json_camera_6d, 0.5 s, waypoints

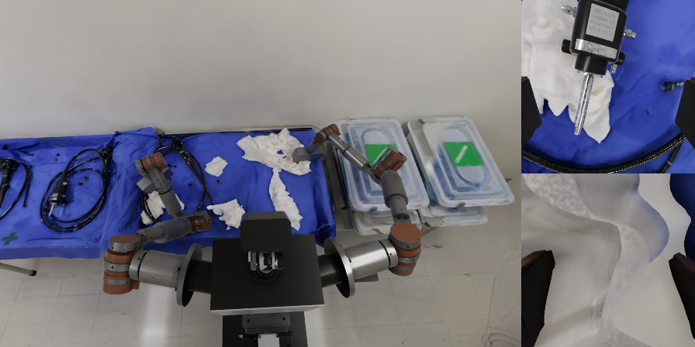R 225 -65 1511, -18 36 91, 97 -10 23, 51. L -475 49 1321, -5 27 96, 71 -67 22, 72. Camera 1321, 0 -49 -87
{"right": {"position": [0.225, -0.065, 1.511], "rotation": [-0.172, -0.927, 0.333, 0.968, -0.096, 0.233], "gripper": 0.051}, "left": {"position": [-0.475, 0.049, 1.321], "rotation": [-0.702, -0.694, 0.158, 0.710, -0.668, 0.222], "gripper": 0.072}}

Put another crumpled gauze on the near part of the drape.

{"right": {"position": [0.228, -0.068, 1.510], "rotation": [-0.172, -0.926, 0.336, 0.968, -0.095, 0.234], "gripper": 0.000}, "left": {"position": [-0.473, 0.050, 1.322], "rotation": [-0.703, -0.694, 0.158, 0.710, -0.668, 0.222], "gripper": 0.072}}
